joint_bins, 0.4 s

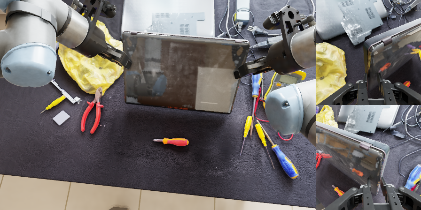R joints -70 -103 -114 -39 113 -1, 544 -141 136, 8 45 -89, 41 -83 -38, 26. L joints -75 -101 -111 -61 63 41, 551 190 138, 7 -45 -89, -44 -81 38, 26. Camera 257 38 702, 30 7 -95, 10 -99 -4

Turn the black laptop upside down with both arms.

134 138 121 140 111 118 17 125 141 114 154 132 129 16
